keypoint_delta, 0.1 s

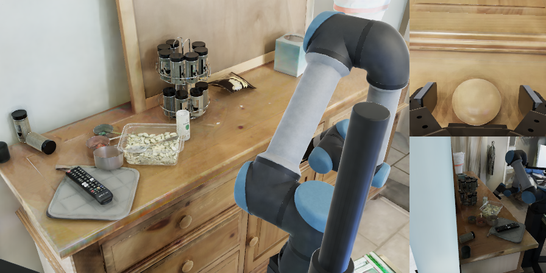R 331 978 1267, -40 78 48, -77 0 -64, 74. Camera 1083, 0 57 82, 100 0 0

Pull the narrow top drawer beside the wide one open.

R500500500481499484519500516
